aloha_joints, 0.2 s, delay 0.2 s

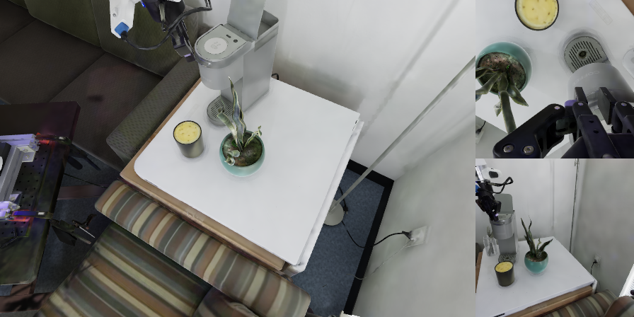R joints 15 14 1 -113 -2 139 7, 632 172 327, 20 3 -98, -14 99 0, 20. Camera 712 -356 778, 4 45 -89, 100 -8 0
[0.254, 0.252, 0.018, -1.967, -0.030, 2.425, 0.128, 0.23]

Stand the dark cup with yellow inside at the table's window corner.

[0.208, 0.216, 0.028, -2.245, 0.009, 2.782, 0.001, 0.89]
